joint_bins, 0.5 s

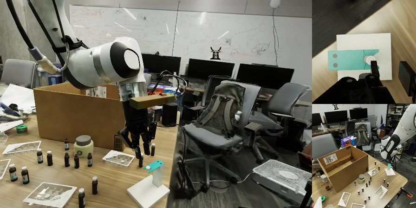R joints 29 18 -47 -138 -10 146 -62, 442 -198 166, -15 -28 -95, -81 58 -4, 26. Camera 27 -302 449, 95 17 -27, 20 -97 9

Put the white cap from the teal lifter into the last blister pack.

112 139 138 138 146 125 121 82
